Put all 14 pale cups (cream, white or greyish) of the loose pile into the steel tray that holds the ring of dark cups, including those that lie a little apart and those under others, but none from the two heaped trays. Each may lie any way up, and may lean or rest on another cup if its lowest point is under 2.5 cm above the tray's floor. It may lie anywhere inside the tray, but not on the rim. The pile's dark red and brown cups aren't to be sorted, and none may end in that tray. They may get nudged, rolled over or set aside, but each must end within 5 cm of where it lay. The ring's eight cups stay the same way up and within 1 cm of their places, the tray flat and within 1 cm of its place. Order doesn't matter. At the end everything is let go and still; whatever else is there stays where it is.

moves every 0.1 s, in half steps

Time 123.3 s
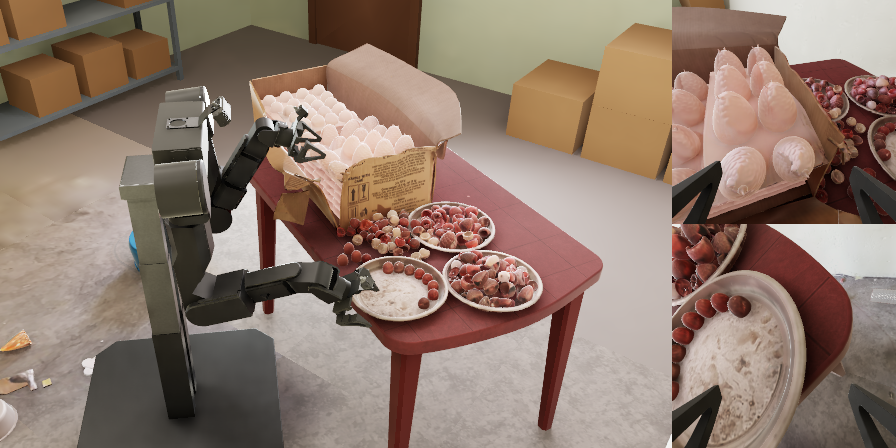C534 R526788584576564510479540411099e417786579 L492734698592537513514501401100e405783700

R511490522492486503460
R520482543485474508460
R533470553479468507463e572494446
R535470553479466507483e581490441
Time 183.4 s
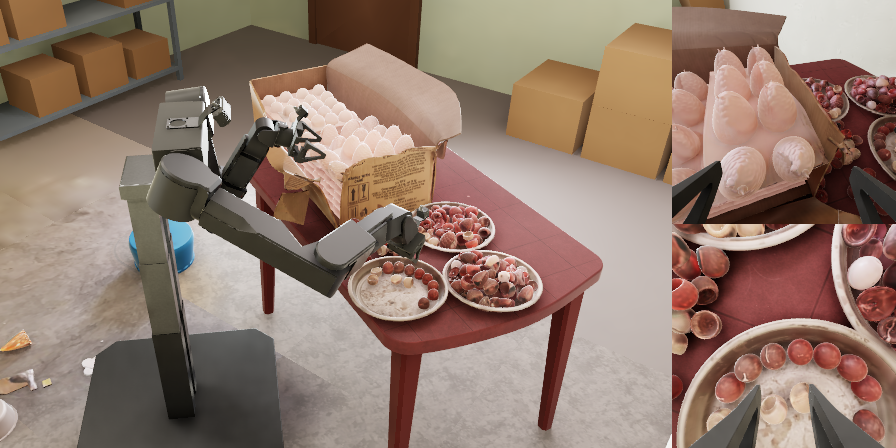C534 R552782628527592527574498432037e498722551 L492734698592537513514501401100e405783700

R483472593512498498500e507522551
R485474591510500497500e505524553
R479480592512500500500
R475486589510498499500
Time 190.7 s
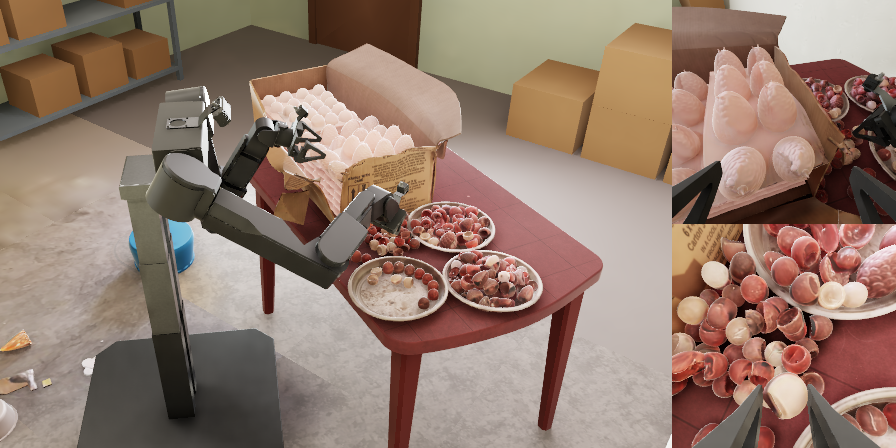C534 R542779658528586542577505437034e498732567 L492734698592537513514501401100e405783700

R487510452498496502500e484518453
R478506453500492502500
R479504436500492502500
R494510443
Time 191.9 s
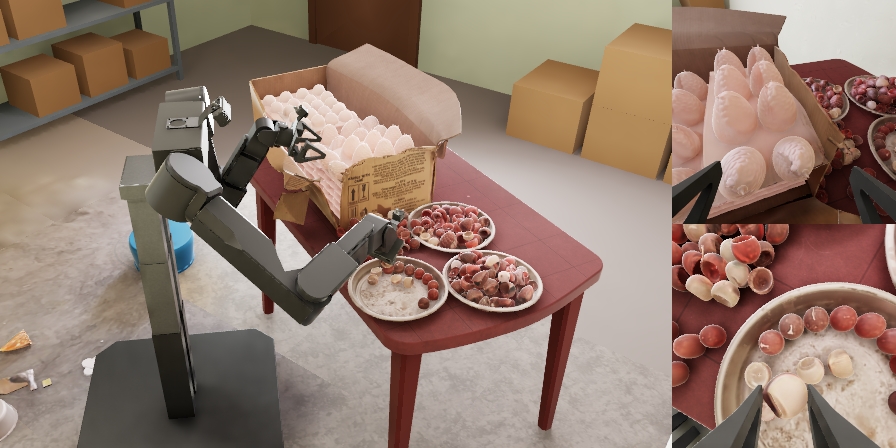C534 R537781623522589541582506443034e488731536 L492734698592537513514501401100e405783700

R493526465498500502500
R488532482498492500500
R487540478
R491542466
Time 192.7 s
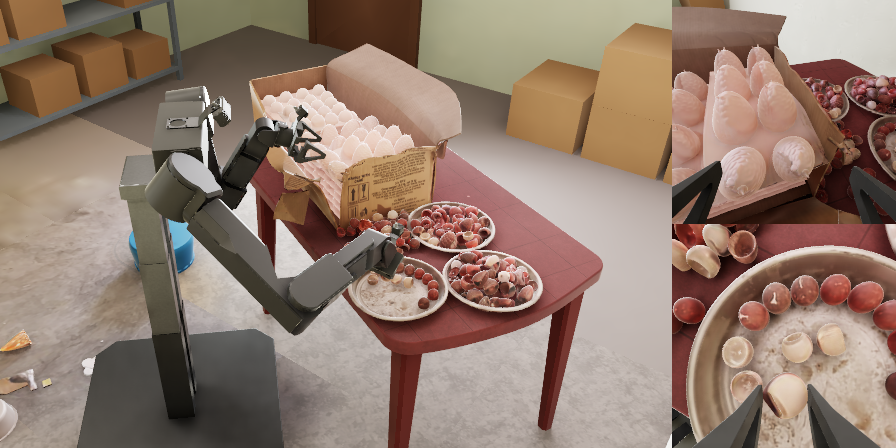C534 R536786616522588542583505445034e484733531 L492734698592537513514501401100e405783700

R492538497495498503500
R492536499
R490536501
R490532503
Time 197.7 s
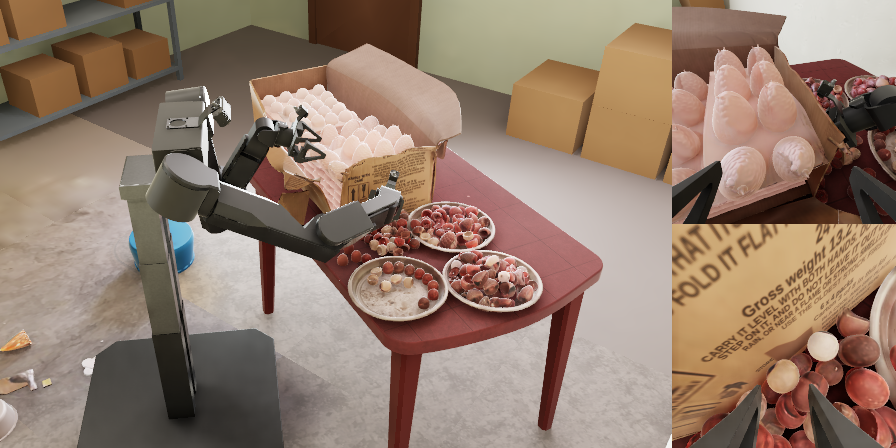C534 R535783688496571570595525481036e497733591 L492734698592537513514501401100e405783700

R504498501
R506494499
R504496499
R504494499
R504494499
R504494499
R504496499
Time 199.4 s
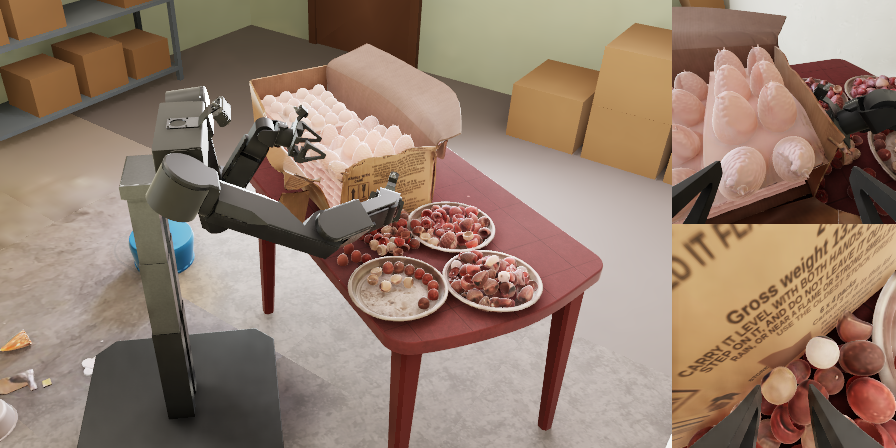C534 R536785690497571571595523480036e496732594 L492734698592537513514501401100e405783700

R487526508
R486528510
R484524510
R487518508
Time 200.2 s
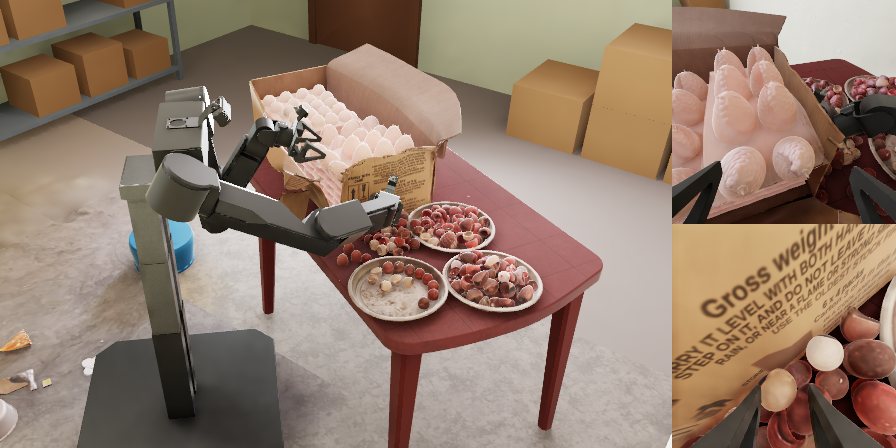C534 R536789691497571570595524480036e496733596 L492734698592537513514501401100e405783700

R487510504
R489508505
R492506503
R494506501
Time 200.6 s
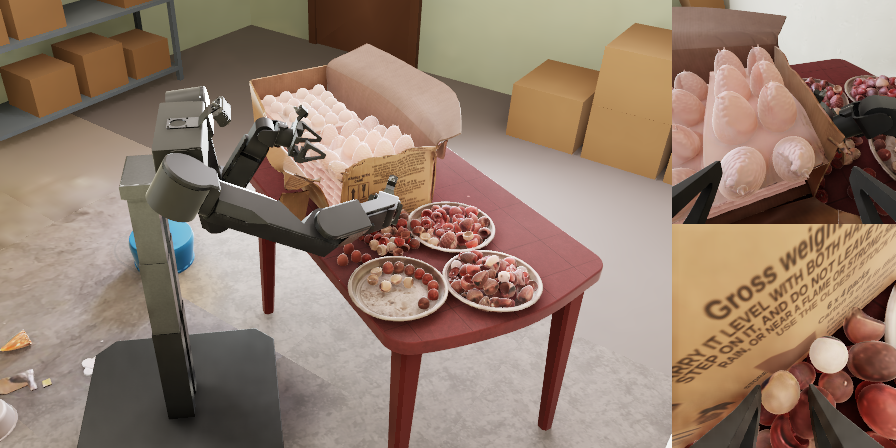C534 R535789691497570571595524480036e495733597 L492734698592537513514501401100e405783700

R494504501
R494504501
R496504501
R496504499
hold
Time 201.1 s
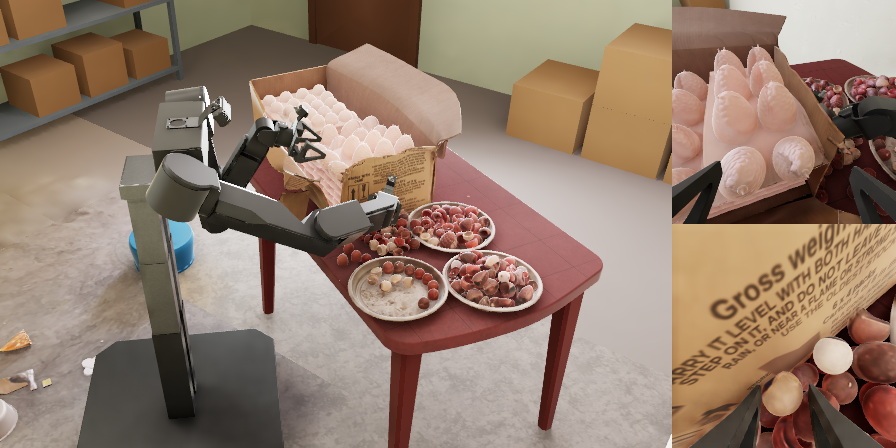C534 R534789691497570571595524481036e495733597 L492734698592537513514501401100e405783700

R498502500500500500495
R500502500500500500495
R500502498500500500492
R504500499500500500492
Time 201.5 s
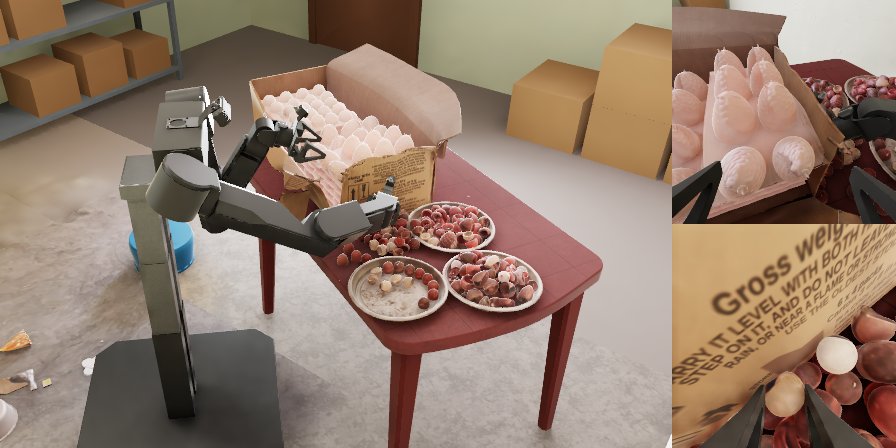C534 R534790692496570571595525481029e495734597 L492734698592537513514501401100e405783700

R504498499500500500492
R504498499500500500492
R504498499500500500495
R504498499500500498506
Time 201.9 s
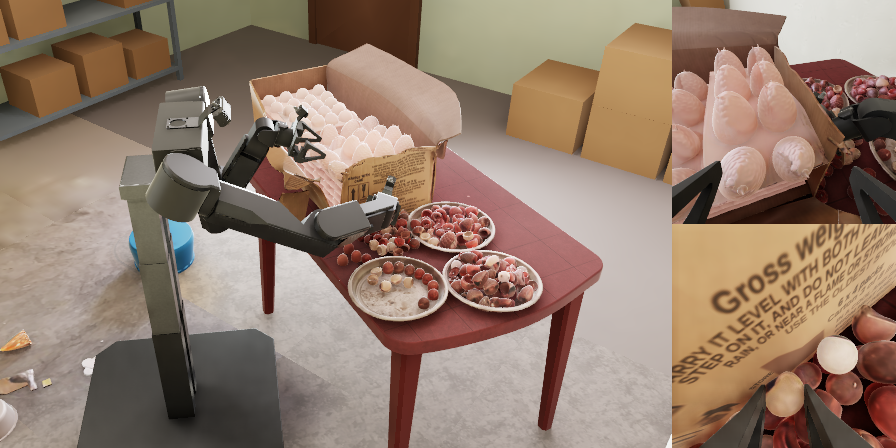C534 R534790692496570571595525481029e495734597 L492734698592537513514501401100e405783700

R510480501
R512462504
R514442502
R516426500
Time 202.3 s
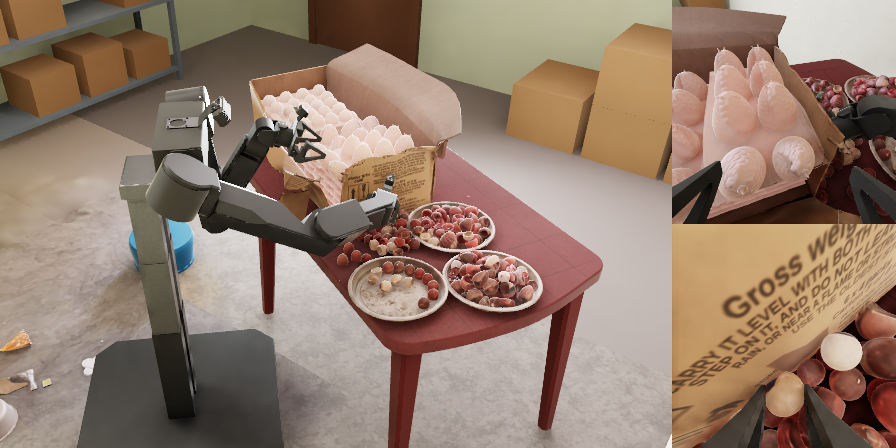C534 R533789691494574568595525480029e496733596 L492734698592537513514501401100e405783700

R518412499508500497500
R521406497509502495500
R520430499509502495500
R517454496509500495500
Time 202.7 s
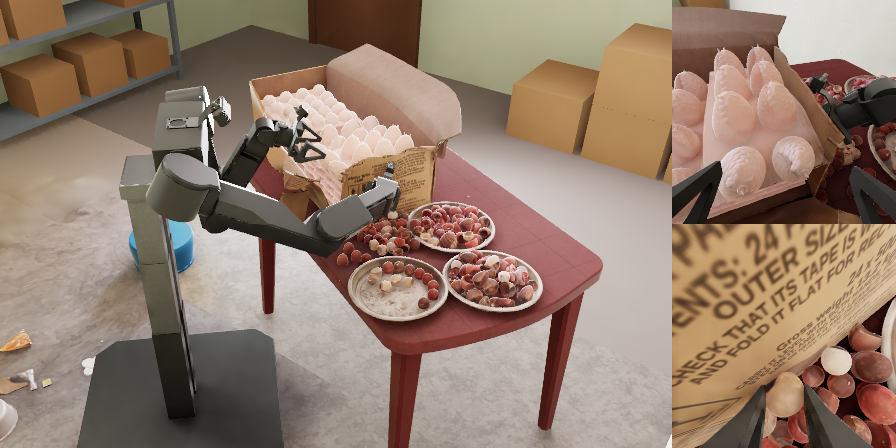C534 R533779692495572569595525481029e497731593 L492734698592537513514501401100e405783700

R519474493
R517476492
R519476493
R519476493
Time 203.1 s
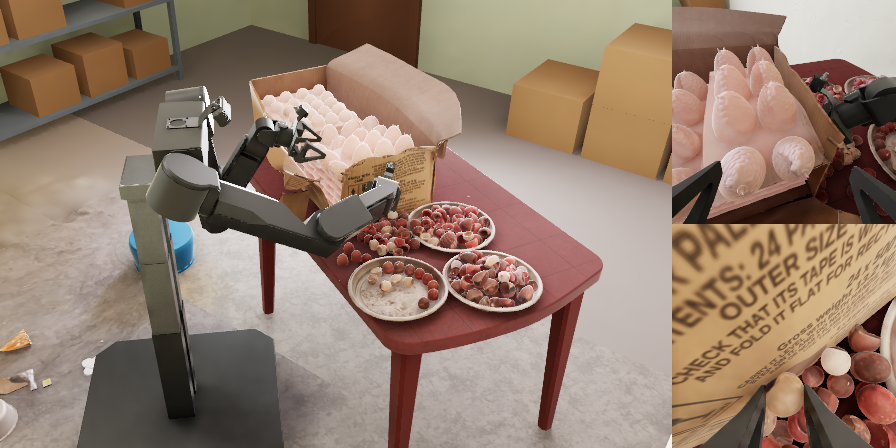C534 R533778692495572569595525482029e497731593 L492734698592537513514501401100e405783700

R517478494
R511486495
R504494499
hold
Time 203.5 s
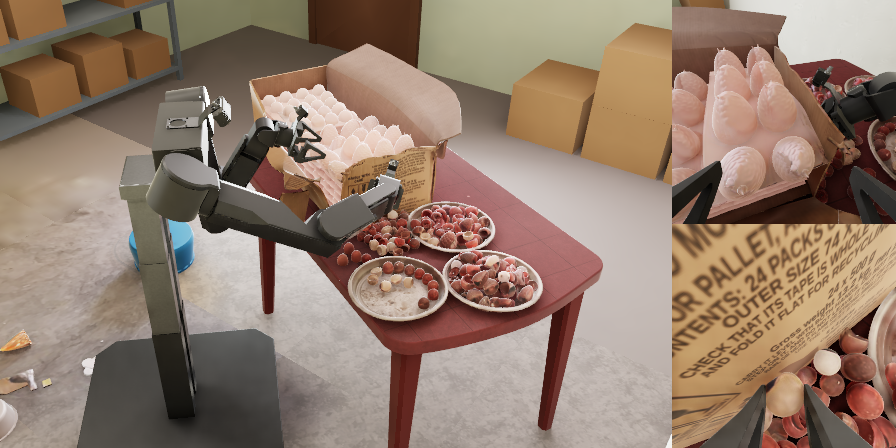C534 R535776691496571570595524482029e498730592 L492734698592537513514501401100e405783700

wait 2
R506500469498504500500
R511500439494508499500
R508504443496506499500
R500512445496504499500
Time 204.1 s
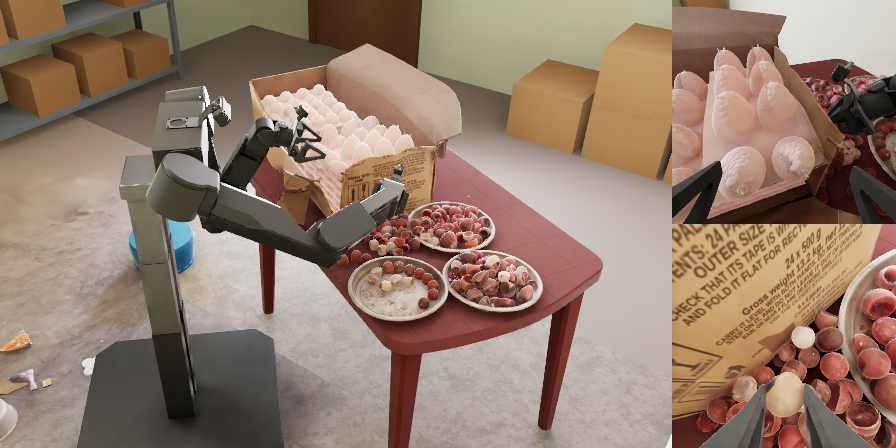C534 R539775681501573568595522476029e498732582 L492734698592537513514501401100e405783700

R494510445496504499500
R493502438496502497500
R507508422494506499500
R507508424494508499500
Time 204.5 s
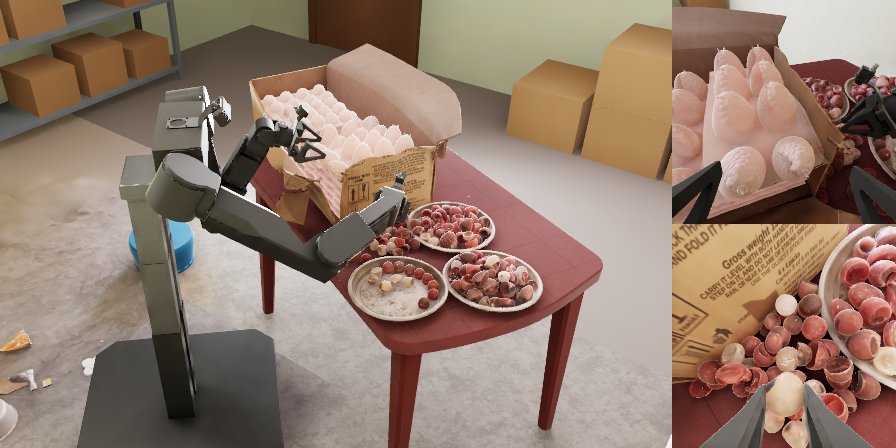C534 R540775667505575566594519471029e497733570 L492734698592537513514501401100e405783700

R500508431494506499500
R498508431494506499500
R502508430494506499500e480520445
R502508428494506499500e478520444
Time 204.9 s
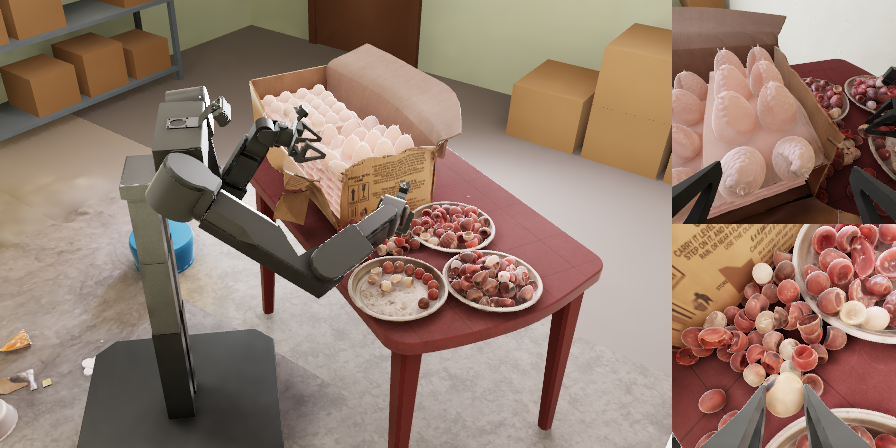C534 R542775653509578562592517465029e495735559 L492734698592537513514501401100e405783700

R504508430496508499500
R502508426494506499500
R505508424492506497500
R504510426492508497500
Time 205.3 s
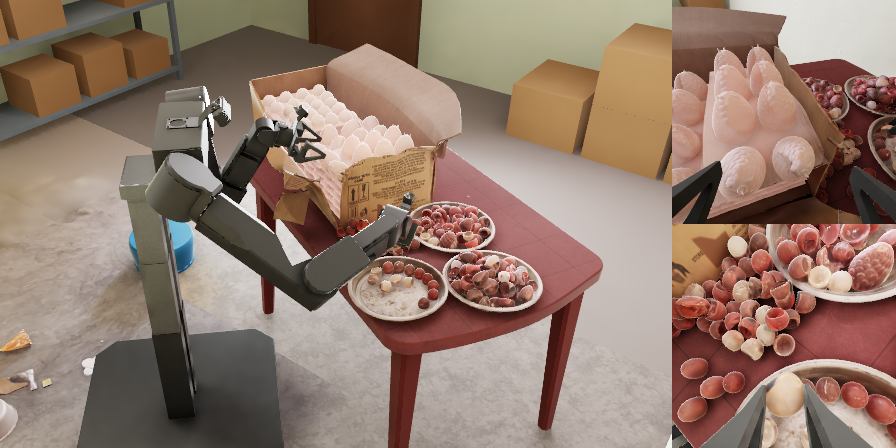C534 R544775638513580558591514460029e491735548 L492734698592537513514501401100e405783700

R502512428494508499500
R502512428494506499500
R504514426492508499500
R504518426492508499500
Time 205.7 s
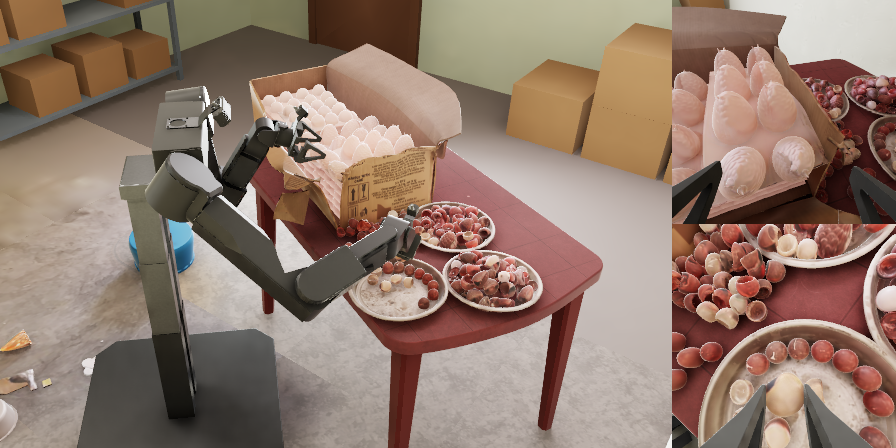C534 R546776624518582554588511454029e488734539 L492734698592537513514501401100e405783700

R504520430492506499500e473510462
R500518454494504501500e481512479
R497532477498504502500
R496544487496504499500
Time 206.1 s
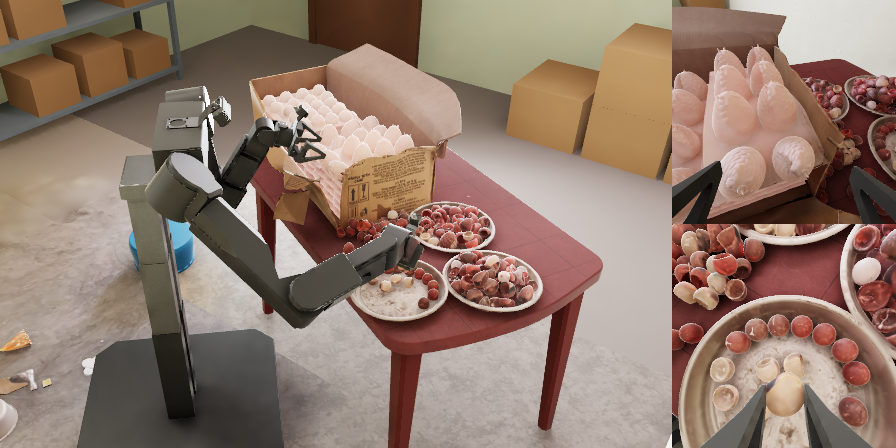C534 R548778616521583552587508452029e485735534 L492734698592537513514501401100e405783700

R495556481494504501500
R495552481495504503500
R499542480494504503500
R496538485495502503500
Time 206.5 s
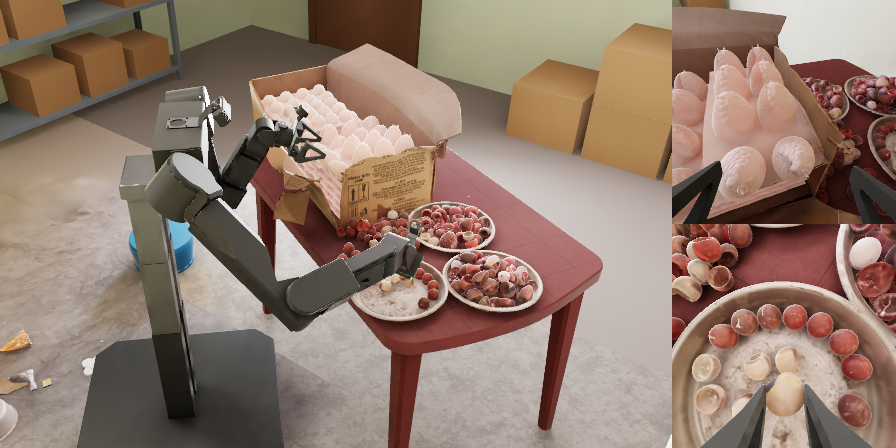C534 R548782614523583550586507449029e483736534 L492734698592537513514501401100e405783700

R493538491
R491542493495500503500
R491542495494500503500
R488540498495500503500
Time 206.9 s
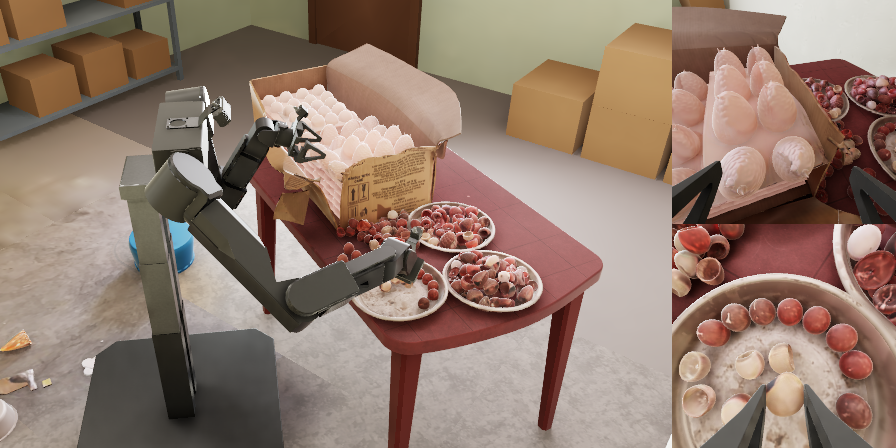C534 R549785613524583550586506449029e483737534 L492734698592537513514501401100e405783700

R488538502
R488534502495498505500
R488528502495498505500
R489522505
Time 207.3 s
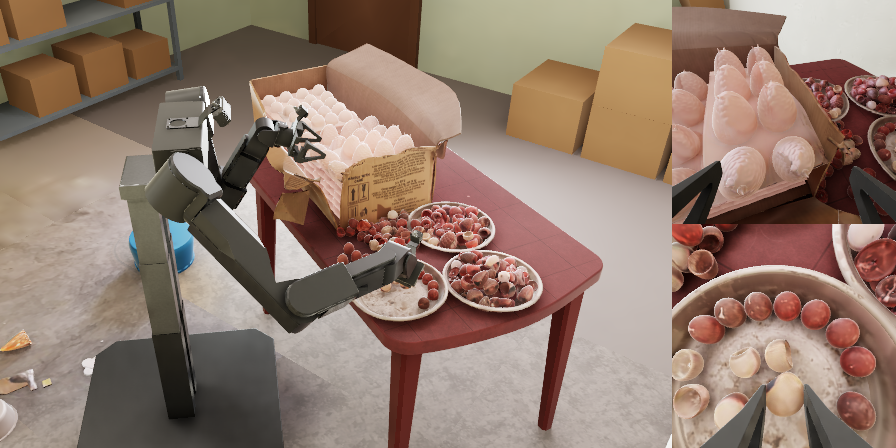C534 R549788612524584549585507448028e483738534 L492734698592537513514501401100e405783700

R489518505498498502514
R489520505497498504508
R489520507
R492516503
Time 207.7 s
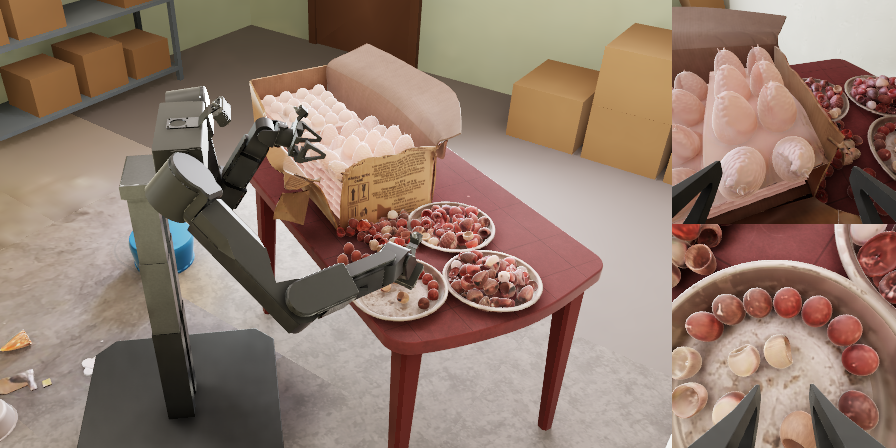C534 R549789611523584549585507448037e483738534 L492734698592537513514501401100e405783700

R493510507
R495506507
R497502508
R499502504
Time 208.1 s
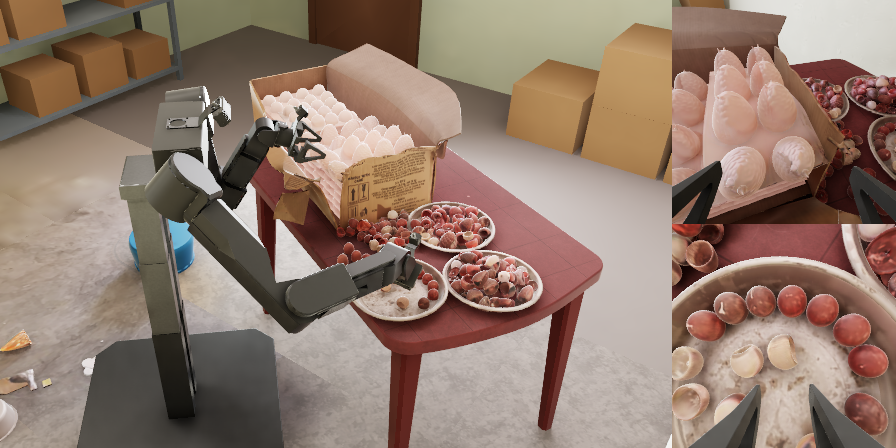C534 R548790612522584549585507448037e483738534 L492734698592537513514501401100e405783700

hold
hold
hold
hold
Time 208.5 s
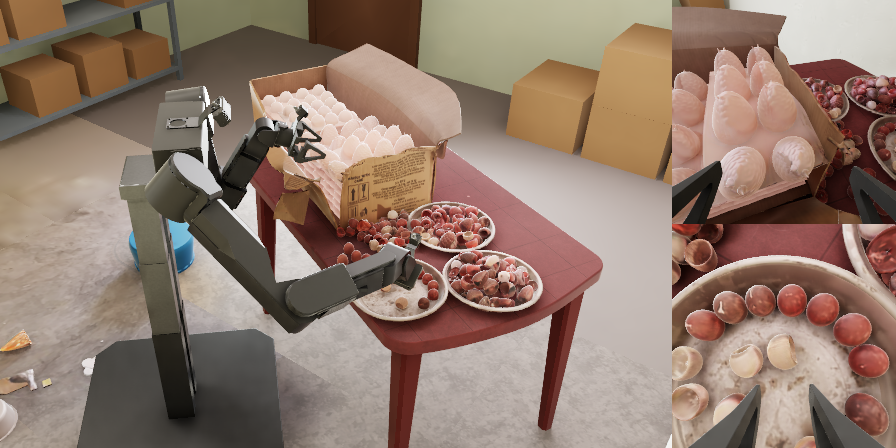C534 R548790612522584549585507448037e483738534 L492734698592537513514501401100e405783700

hold
R505476507
R510452512
R509434540507500495500
R509420566511500491500
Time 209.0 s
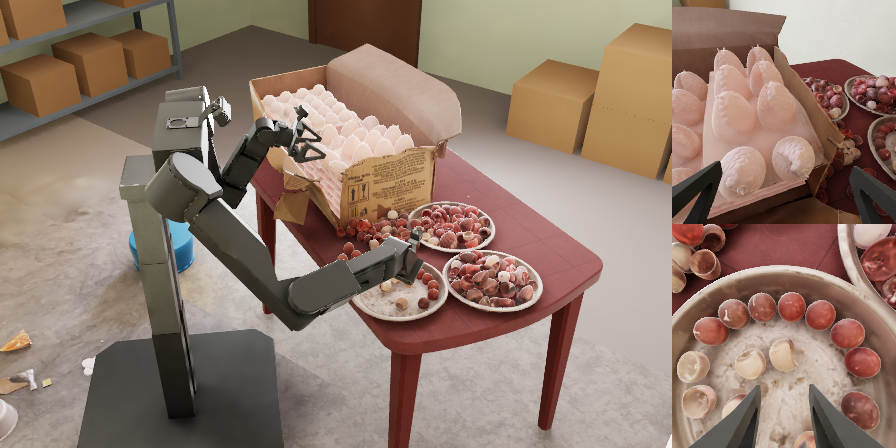C534 R548787613522586547585507447037e484737535 L492734698592537513514501401100e405783700

R496442584513498494495
R498458589515498492495
R500468583513500492500
R499476577513502494500
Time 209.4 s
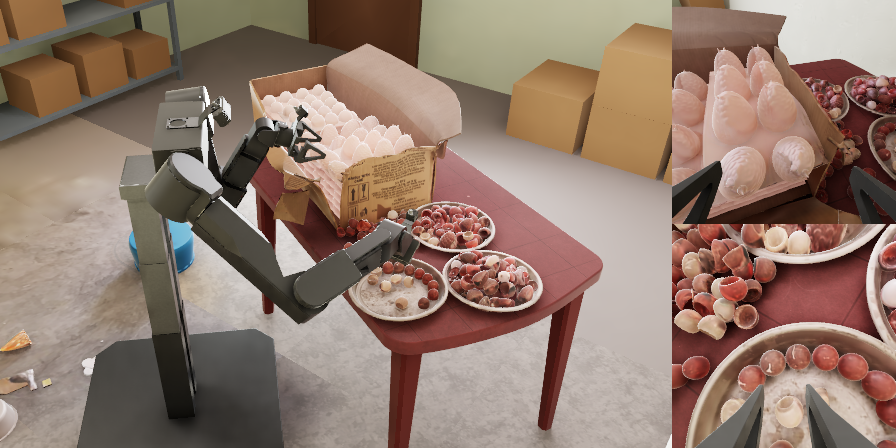C534 R547782629524582552585508448032e487739543 L492734698592537513514501401100e405783700

R495480580513502494500e503528549
R493482578513502496500e501530551
R489484581514502498500
R495486576513502496500
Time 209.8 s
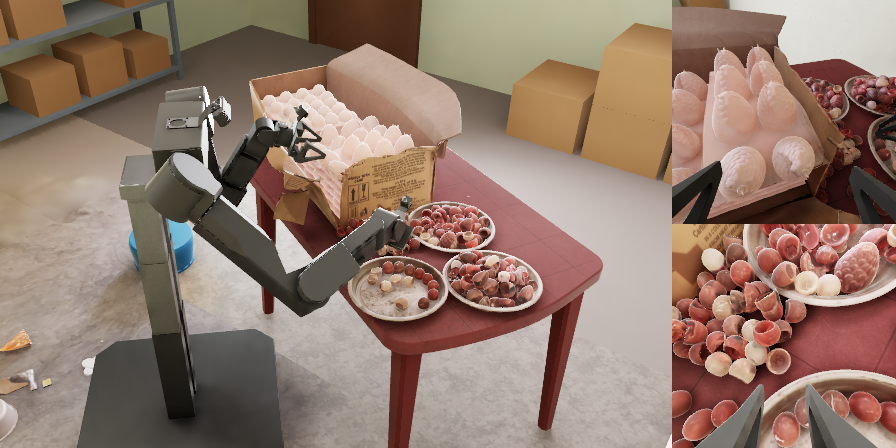C534 R545780644527577558585509448032e487744553 L492734698592537513514501401100e405783700

R498486572513502496500
R498492570511504495500
R496496572510504497500
R492496574510502497500
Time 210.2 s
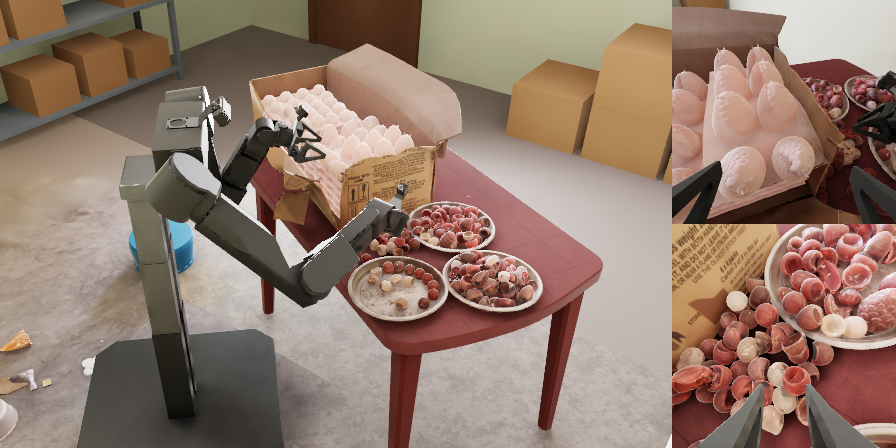C534 R545777661531570564584511447032e488747564 L492734698592537513514501401100e405783700

R494498574510502497500
R494498572510502499500
R496500570508504499500
R498498542e494510540
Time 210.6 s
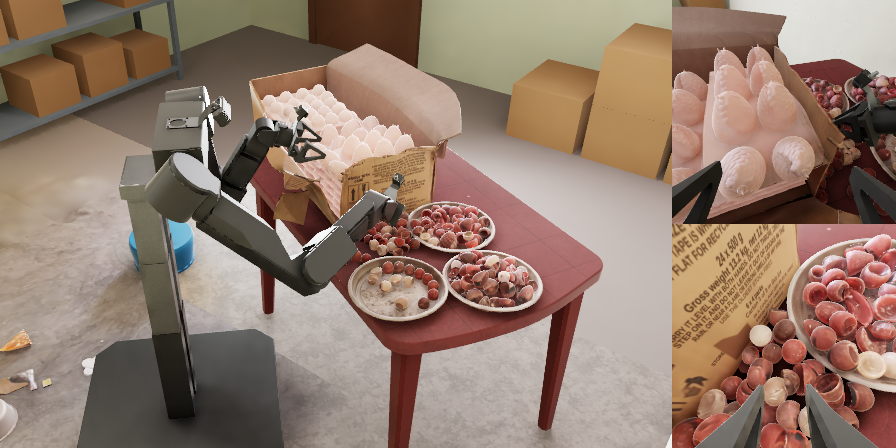C534 R544777674534565568584513446032e489748574 L492734698592537513514501401100e405783700

R498504542504500499500e495508538
R506508543508504499500
R508510546508504499500
R502506541506502499500
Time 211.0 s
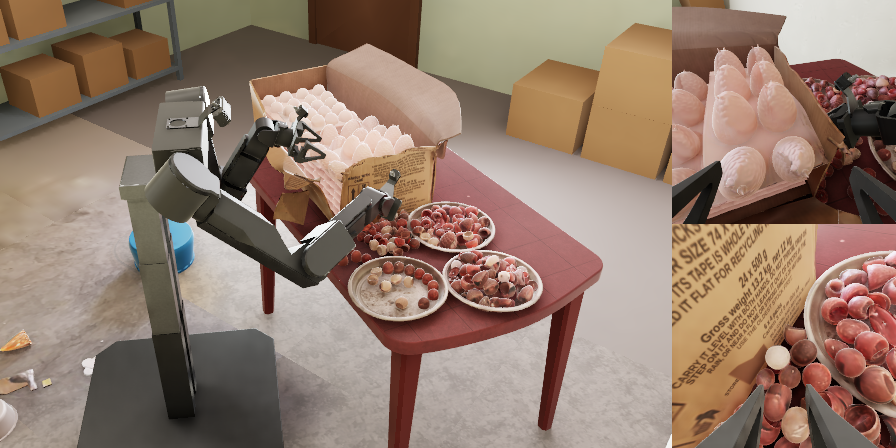C534 R543778684535562570584513447032e488750583 L492734698592537513514501401100e405783700

R507504521
R510508512
R511512510
R509512511502502500500
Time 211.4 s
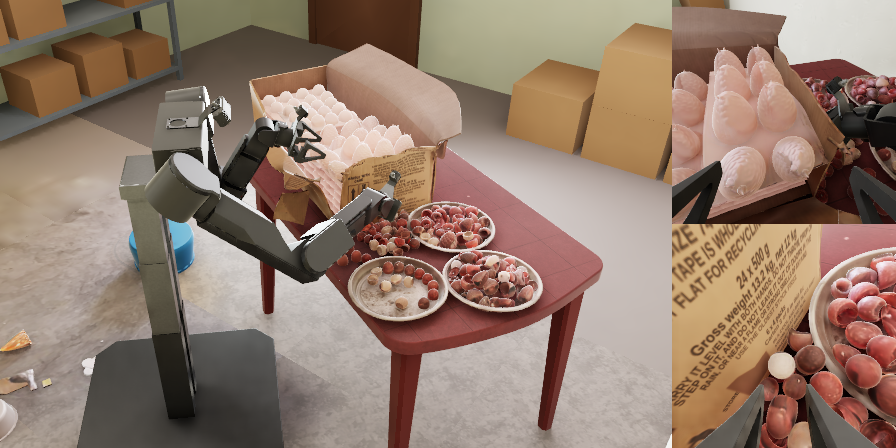C534 R543781688535561571583514446032e487750587 L492734698592537513514501401100e405783700

R507508511
R507506509
R507506507e511484508
R509506507e511482508
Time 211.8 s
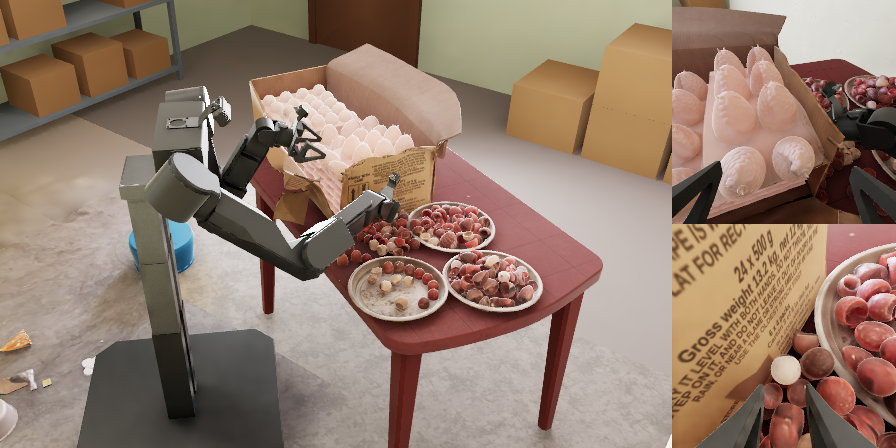C534 R543784691535561571583515447032e487749589 L492734698592537513514501401100e405783700

R509502505
R512496502
R508494501
R506490501
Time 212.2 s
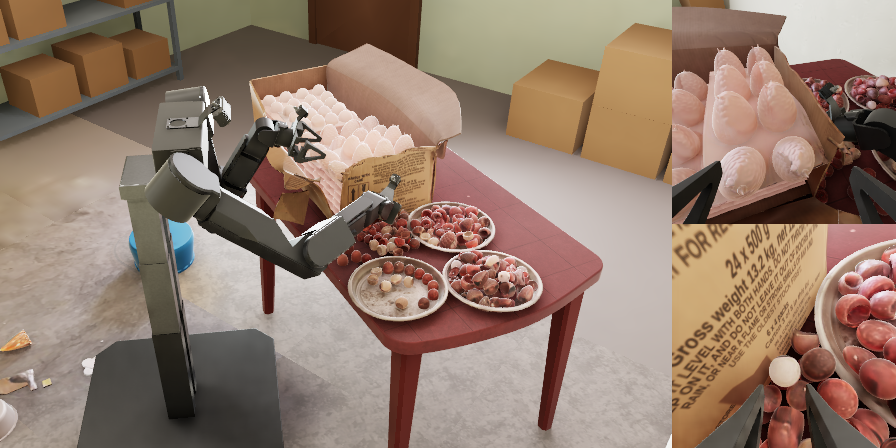C534 R543785691535561571583515446032e488748590 L492734698592537513514501401100e405783700

R508490501
R508490501
R508490501
R504490501
R502494500
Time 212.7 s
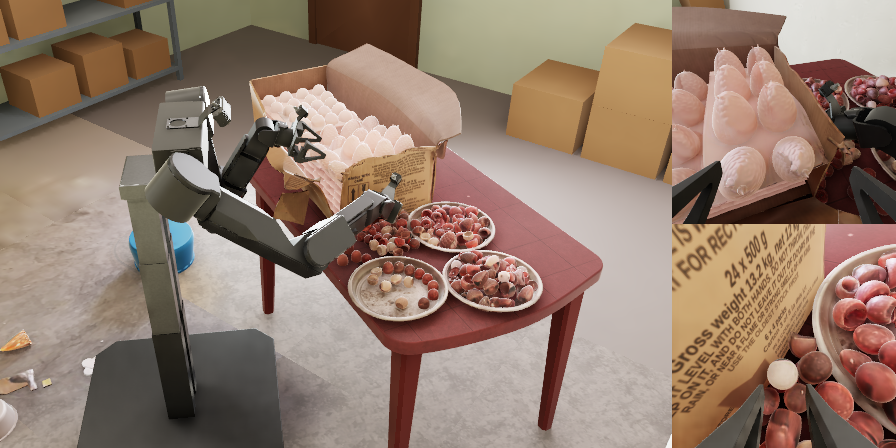C534 R544784691536561571583515446032e488747590 L492734698592537513514501401100e405783700

hold
hold
R503510506
R504520513
R502526514
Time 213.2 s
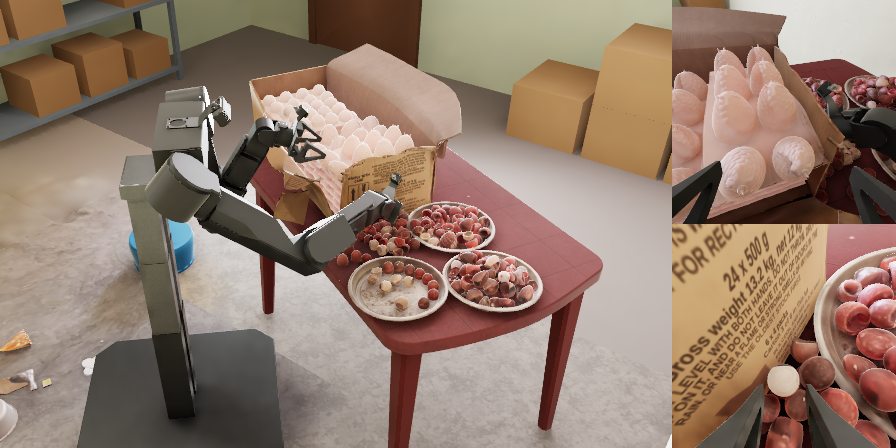C534 R544785693536560572583515446032e488747592 L492734698592537513514501401100e405783700

R501526510
R505522505
R506518503
R504518503
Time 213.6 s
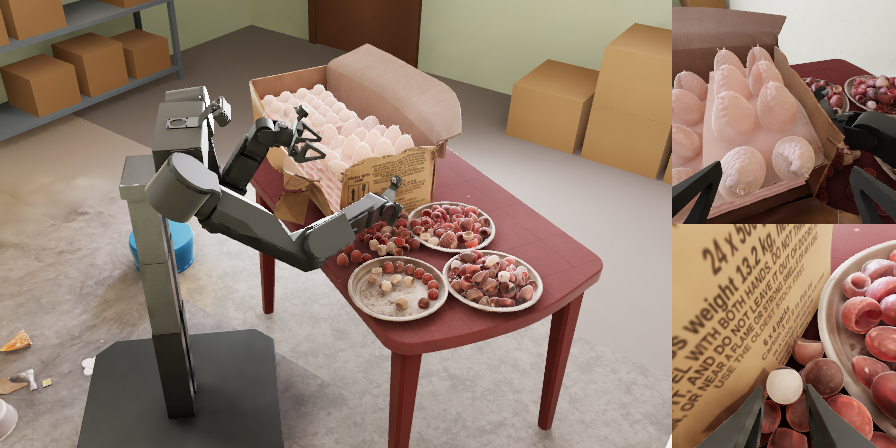C534 R545789695536560571583515446032e488746595 L492734698592537513514501401100e405783700

R501518504
R501518504e507486511
R504510503e507486507
R504506499
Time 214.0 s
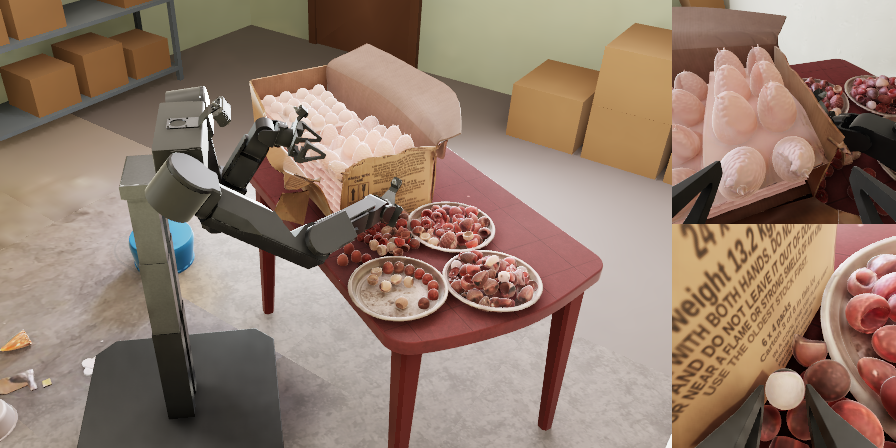C534 R545791696536560571583515446032e489744597 L492734698592537513514501401100e405783700

R500504498
R498504500
hold
R498504500
hold
R498502500500500500495
R500502500500500500495
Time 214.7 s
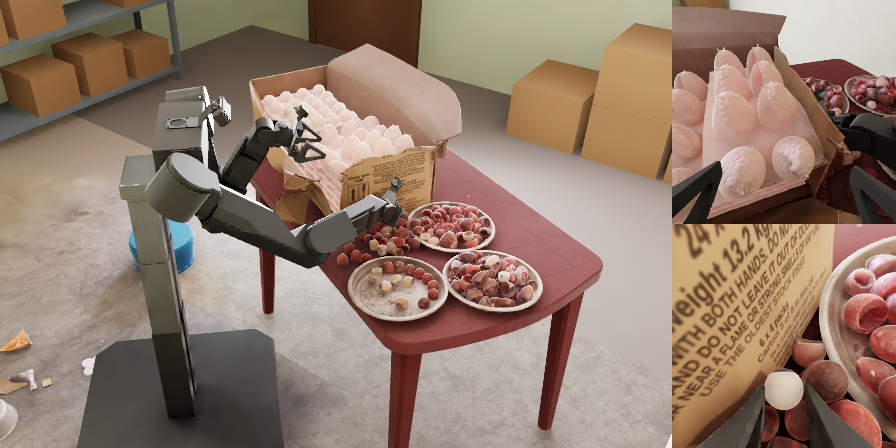C534 R545791696536560571583514446028e489744597 L492734698592537513514501401100e405783700

R500500500500500500492
R500502500500500500492
R500500500500500500492
R500500500500500500492
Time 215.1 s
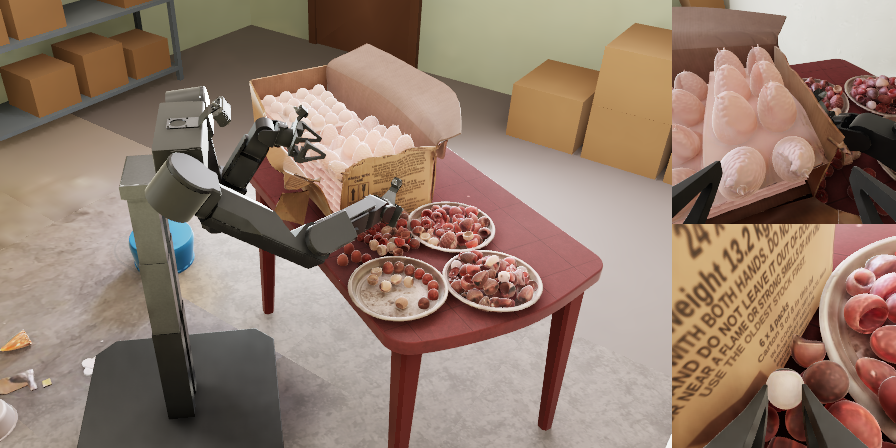C534 R545791696536560571583514446025e489744597 L492734698592537513514501401100e405783700

R500500500500500500506
hold
R504484503
R508468503
